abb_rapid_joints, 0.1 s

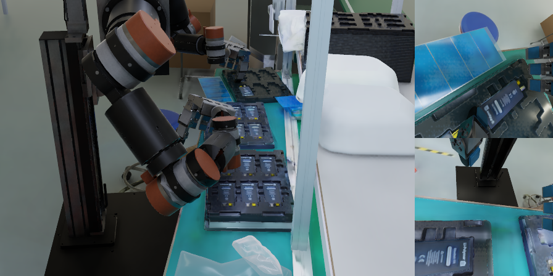R joints 129 -62 6 95 -56 19 -69, 214 -134 93, -37 -16 -91, -53 -77 35, 137, tips -101 -34 149, -160 -196 130, -132 -216 127, -102 -232 126. L joints -106 -74 -41 100 64 -120 109, 439 520 39, -19 5 -98, -14 99 8, 103, tips -102 50 143, -134 170 142, -106 188 141, -73 197 139. Torso joints 510. Base. Camera 134 -1598 872, 8 88 -47, 100 -9 0
T_ROB_R: MoveAbsJ [128.5,-61.7,5.8,95.4,-55.8,19.1,-68.7], vmax, fine, tool0;
T_ROB_R: g_MoveTo 136.8;
T_ROB_R: Set_thumb [-101.0,-34.4,149.4];
T_ROB_R: Set_index [-160.1,-195.5,130.5];
T_ROB_R: Set_middle [-132.3,-215.6,127.2];
T_ROB_R: Set_ring [-102.2,-232.2,125.9];
T_ROB_L: MoveAbsJ [-106.4,-74.2,-41.3,100.2,63.9,-120.2,109.2], vmax, fine, tool0;
T_ROB_L: g_MoveTo 103.2;
T_ROB_L: Set_thumb [-101.8,49.8,143.2];
T_ROB_L: Set_index [-134.2,170.2,142.1];
T_ROB_L: Set_middle [-106.3,188.0,140.6];
T_ROB_L: Set_ring [-73.3,196.7,139.1];
Set_torso [510.0];
Set_base [0.0,0.0,0.0];

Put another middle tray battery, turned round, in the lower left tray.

T_ROB_R: g_MoveTo 139.1;
T_ROB_R: Set_thumb [-101.7,-35.0,149.3];
T_ROB_R: Set_index [-159.7,-195.1,130.8];
T_ROB_R: Set_middle [-132.1,-215.3,127.4];
T_ROB_R: Set_ring [-102.0,-231.9,126.1];
T_ROB_L: MoveAbsJ [-106.8,-73.9,-41.0,101.9,64.1,-121.3,111.0], vmax, fine, tool0;
T_ROB_L: g_MoveTo 112.9;
T_ROB_L: Set_thumb [-102.9,45.8,144.5];
T_ROB_L: Set_index [-137.0,174.4,141.1];
T_ROB_L: Set_middle [-108.9,192.3,139.6];
T_ROB_L: Set_ring [-75.8,201.2,138.5];
